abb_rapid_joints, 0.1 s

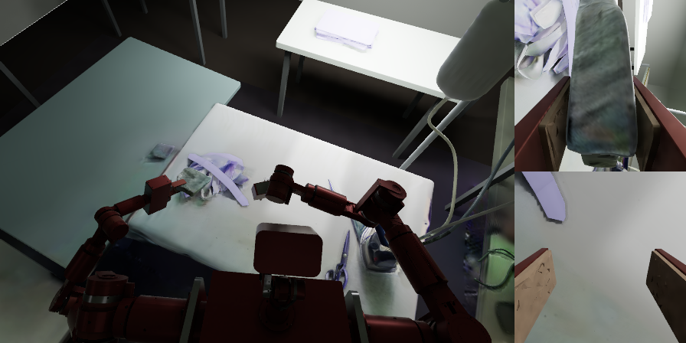R joints 4 107 15 -64 -118 -91 -124, 458 20 151, 17 12 -98, 34 -94 -6, 53. L joints 54 51 -71 -114 -60 51 -77, 456 354 185, 66 -62 -44, 32 -30 90, 27. Camera -9 51 1142, 50 2 -87, 7 -100 2
T_ROB_R: MoveAbsJ [4.2,106.5,15.0,-63.6,-117.9,-91.3,-123.9], vmax, fine, tool0;
T_ROB_R: g_MoveTo 53.4;
T_ROB_L: MoveAbsJ [53.7,51.3,-71.4,-113.7,-59.9,51.1,-76.7], vmax, fine, tool0;
T_ROB_L: g_MoveTo 27.2;

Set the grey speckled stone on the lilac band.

T_ROB_R: g_MoveTo 53.5;
T_ROB_L: MoveAbsJ [52.5,52.4,-70.5,-112.3,-58.8,51.3,-77.2], vmax, fine, tool0;
T_ROB_L: g_MoveTo 0.0;
